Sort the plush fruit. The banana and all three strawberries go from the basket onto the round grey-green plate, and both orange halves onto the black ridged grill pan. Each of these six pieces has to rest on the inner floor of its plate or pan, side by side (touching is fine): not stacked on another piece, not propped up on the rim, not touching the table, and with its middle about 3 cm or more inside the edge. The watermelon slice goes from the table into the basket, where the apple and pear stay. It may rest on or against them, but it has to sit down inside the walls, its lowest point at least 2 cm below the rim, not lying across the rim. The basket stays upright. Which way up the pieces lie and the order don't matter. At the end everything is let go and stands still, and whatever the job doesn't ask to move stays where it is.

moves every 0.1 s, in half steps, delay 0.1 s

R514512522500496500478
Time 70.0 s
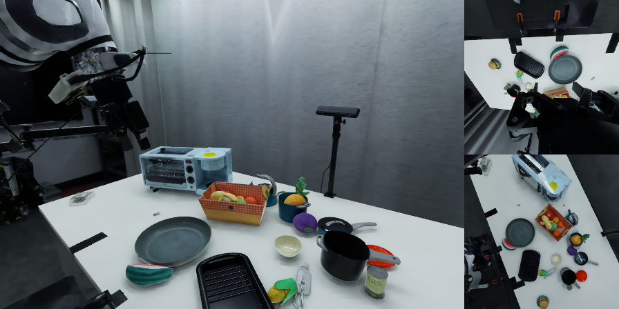C515 R443532383524597504427515567088e375453276

R526524542498494499478
R535534555495486502480
R536530553495480502490
R534524550496476503500
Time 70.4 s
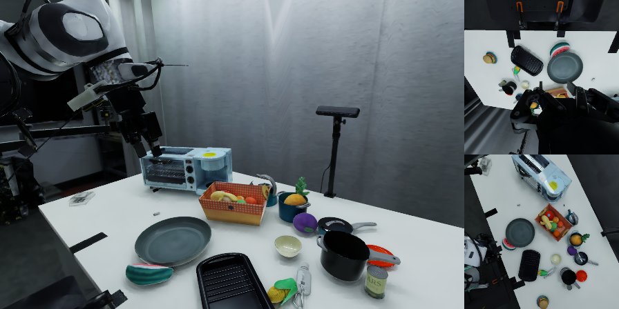C515 R448537391523597503422516560067e380449284

R533528547495474502500
R534530550495472502500
R533530552495470502500
R532528549495468502500
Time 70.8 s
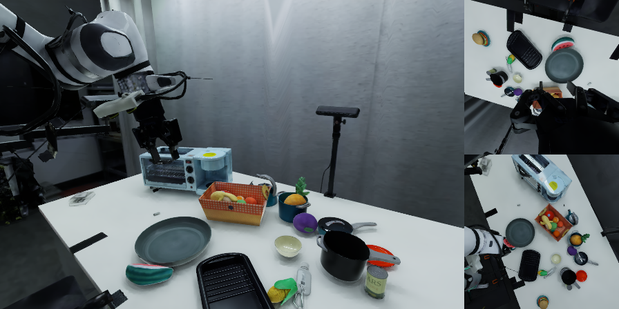C515 R455543402521598504411517542066e391445296

R531530551495468502500
R531530551495468502500
R532530549495466502500
R532528549495466502500
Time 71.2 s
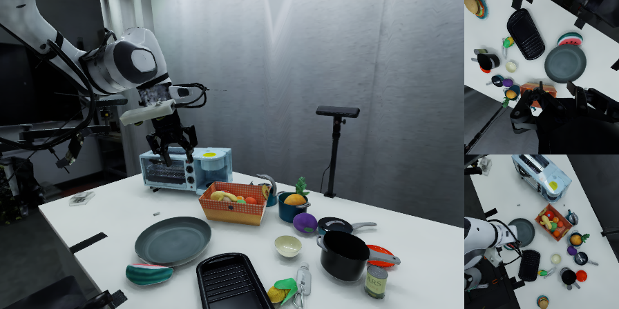C515 R462551413518598505403517515066e402444309

R530528548495466502500
R528530547495466502500
R529530545495466502500
R531530546495466502500
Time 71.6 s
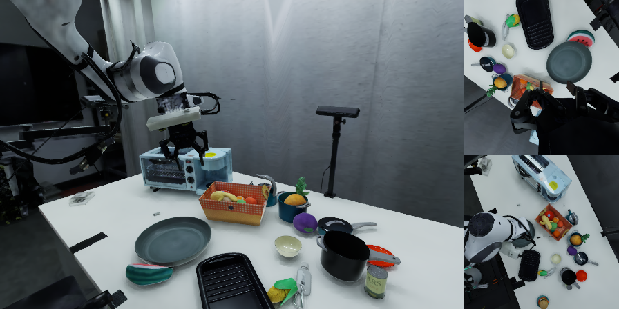C515 R468557423515599506402516489066e411446319

R531530546496466503500
R531532546497466501500
R529532545497464501500
R530534548496464500500
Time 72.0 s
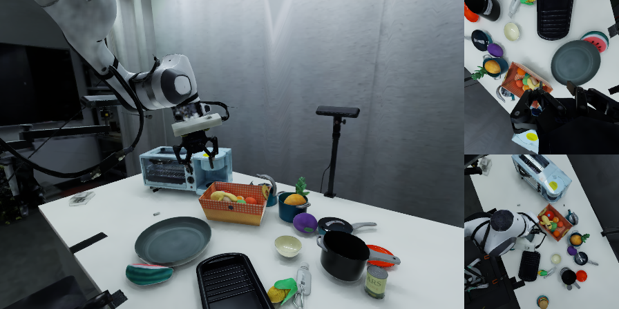C515 R473563431513599507407515466066e419450328

R532534549496466503500
R533536547496468503500
R531534546497468501500
R527536544497468501500
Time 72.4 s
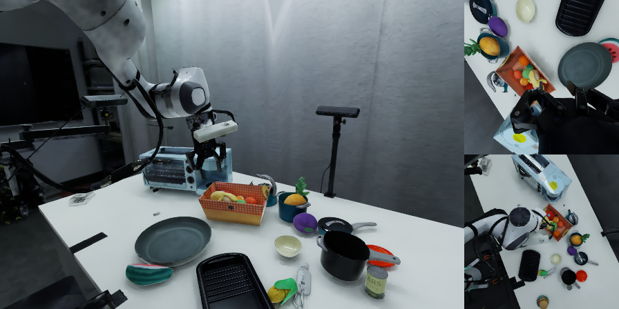C515 R480571442510599507420513441066e428457339

R527538544497470501500
R530540544497472501500
R529540545497474501500
R515522528499486502500
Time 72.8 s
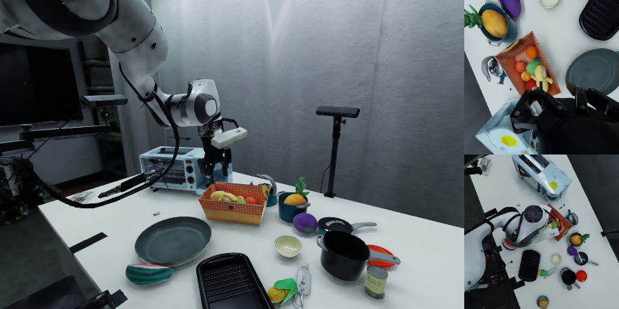C515 R485579450508599508433511427066e435464345

R514520520499490502500
R514522518498486499500
R516532526498486499500
R512522517500492500500
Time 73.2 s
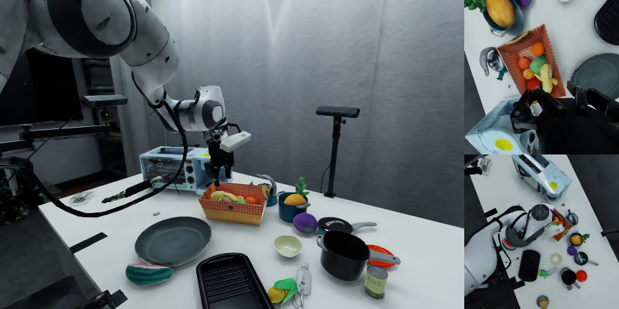C515 R488584455507599508441511420066e439470350

R506512510
R505510504
R504520506
R506518510
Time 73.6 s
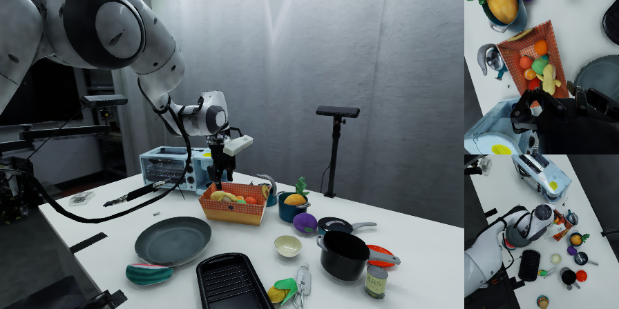C515 R489587457507599508442511419066e441473352

R505514507
R505512507
R505514504
R506512505
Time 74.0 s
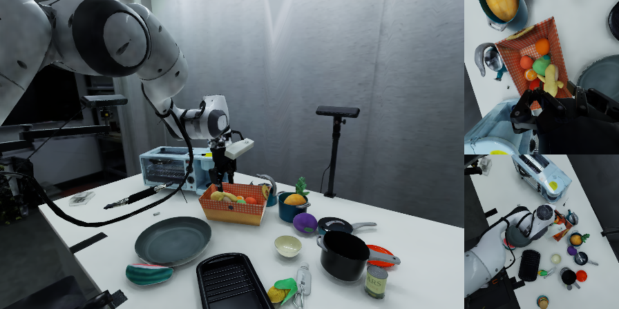C515 R490590458507599508442511419066e442476354

R503506504
hold
hold
hold
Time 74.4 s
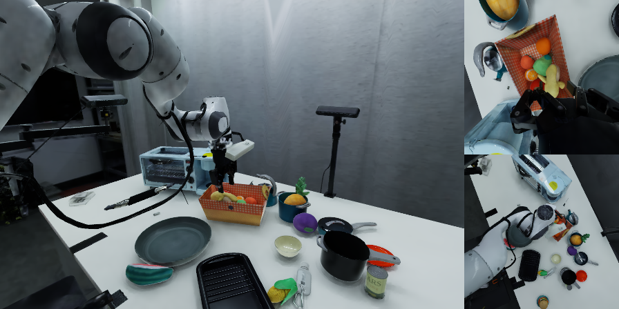C515 R490591459507599508442511419066e442477354

hold
hold
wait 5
R505522503
R511540505497500501500
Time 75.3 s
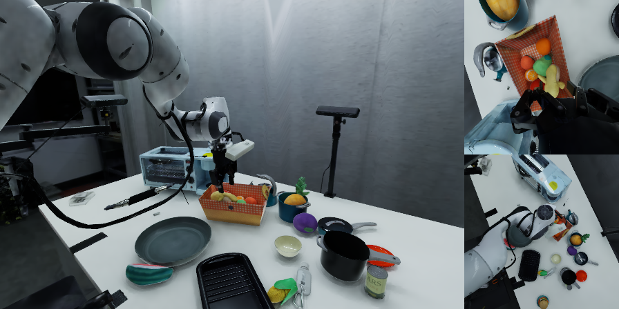C515 R490592459507599508442511419066e442477355

R511548510
R507524508
R503512504
R502516501
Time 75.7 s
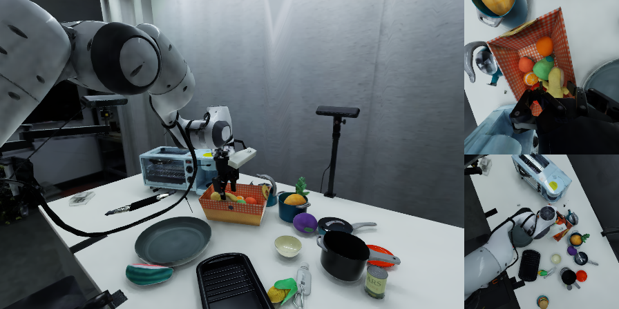C515 R492599460506600507442509419066e444482358

R500524500
R502520505
R502514501
R502516501
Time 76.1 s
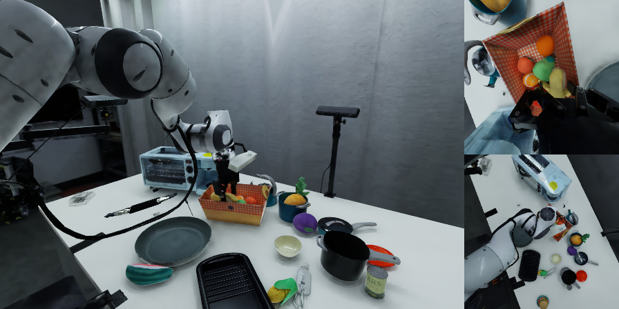C515 R492603460507600507442510419066e445484359

R501518498
R500518500
R500510500
hold
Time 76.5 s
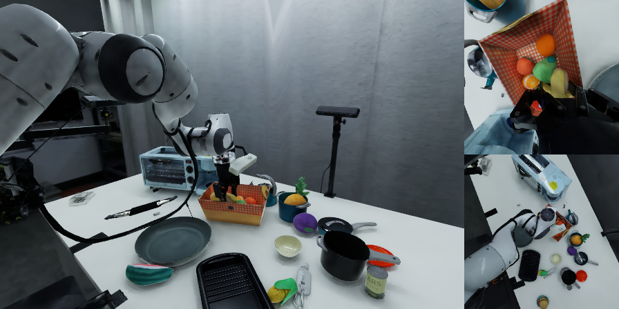C515 R492606460506600507442510419066e445486359

hold
hold
R500500500500500500460
R500500500500500500460
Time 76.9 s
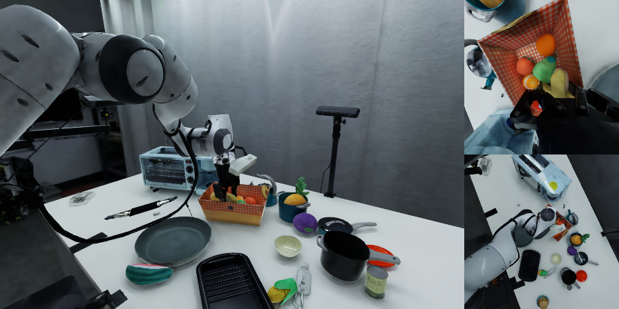C515 R492606461506600507442509419066e445486359

R500500500500500500460
R500500500500500500460
R500500500500500500460
R500500500500500500463
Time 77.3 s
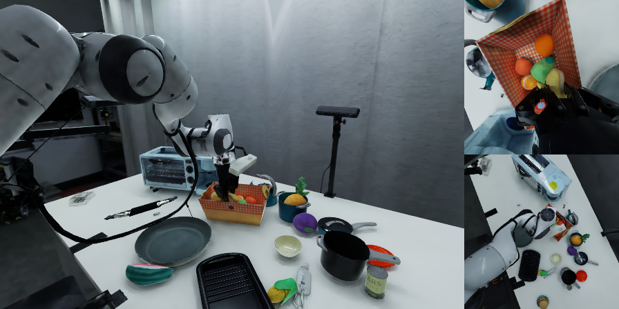C515 R492606460506600507442509419038e445486359

R500500500500500500463
R500500500500500500463
R505480498
R511462496
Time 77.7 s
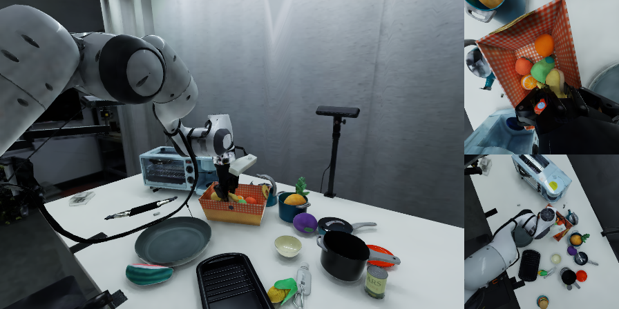C515 R493606460507600507442509419037e445485359

R513428495
R510414494
R493414483501500503490
R477422471505502504490
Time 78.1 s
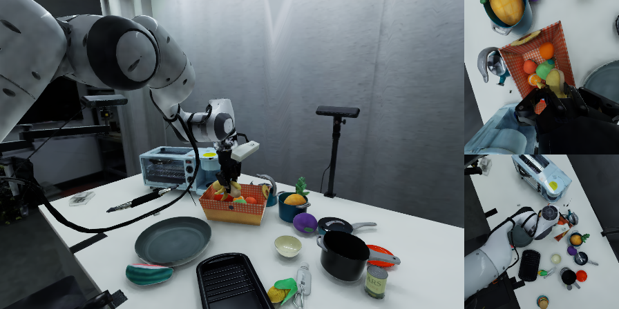C515 R495588459507599507442510419037e443478354

R459454457505504507490
R454474453507506508490
R452496452507506508490
R450498451509508509490
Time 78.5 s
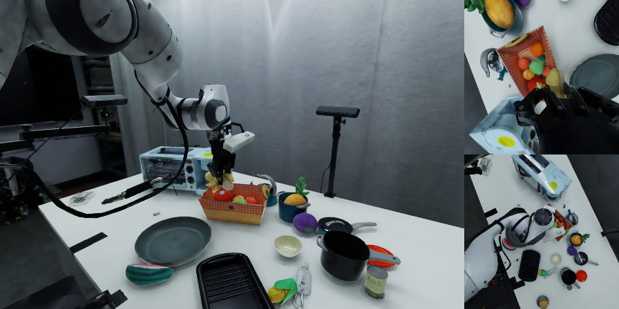C515 R488582452503599511439511422037e439468347

R449500450509508509490
R450502453509508509490
R450508453508508511490
R451510454508508511490
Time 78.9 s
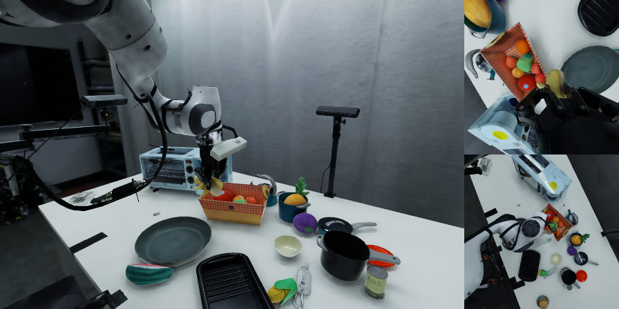C515 R476582441497598517432511427037e434459338

R451512454509508509490
R449514455511508510490
R449516455510508512490
R453518455508508511490
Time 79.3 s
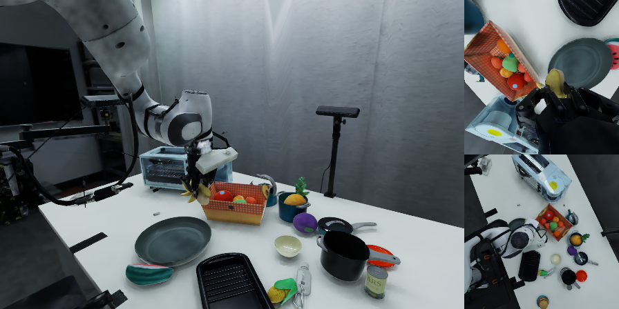C515 R466585432491597524427510433037e430454332

R454518457508508511490
R451520458508508511490
R455522456508508511490
R454524457508506511490
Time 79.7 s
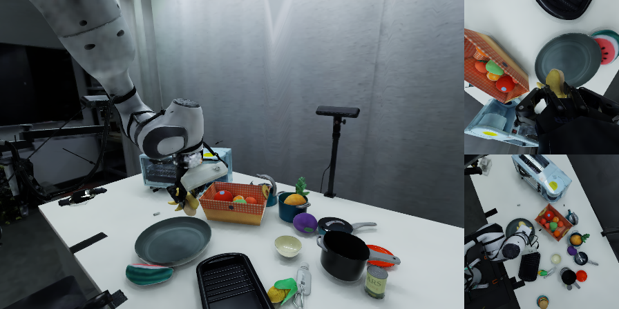C515 R457590423486594529422507438037e427452328

R455528460507506508490
R457530461507506508490
R458534464505506507490
R461538465505506507490
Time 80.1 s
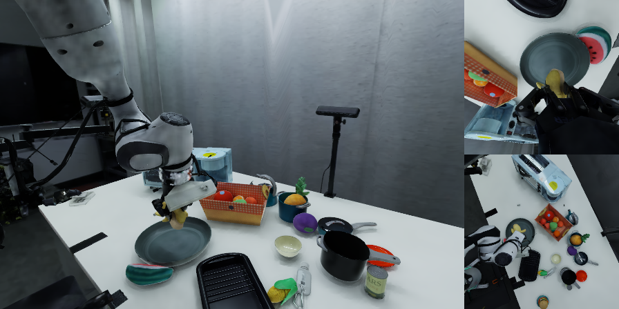C515 R449596416482592534419505442037e426451327

R479524483505502504490
R487526489
R490530493
R484540488
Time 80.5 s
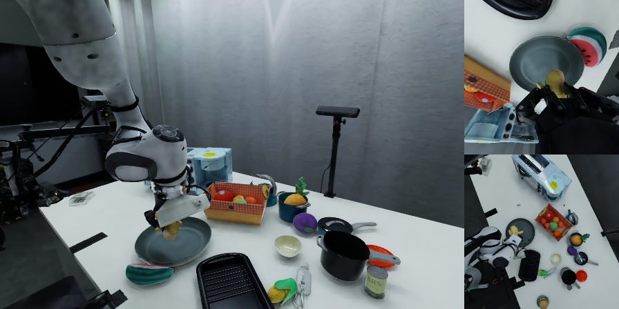C515 R444603411480591536418504443037e431453328

R492522494
R500512500
R501514503
R497522501
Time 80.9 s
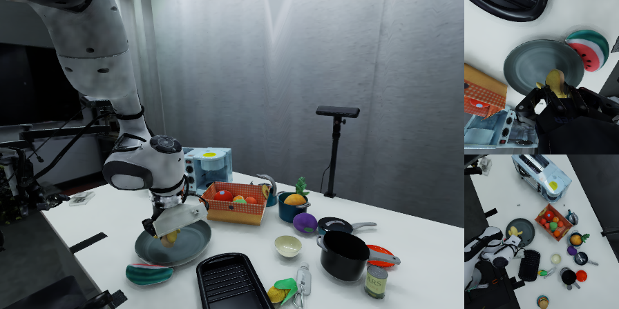C515 R443607410480591536418504443037e437457330

R499520502
R501512503
R500512500
R499514502
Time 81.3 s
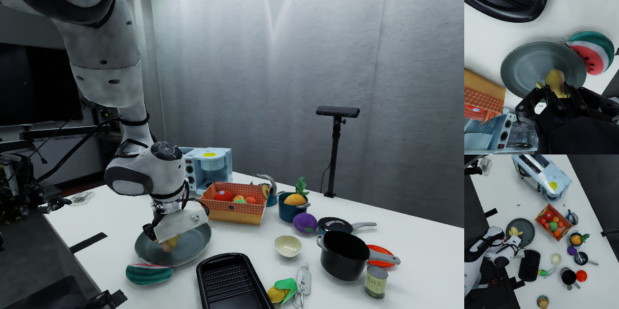C515 R443611410480591536418504443037e441460331

R499514502
R499506502
hold
hold
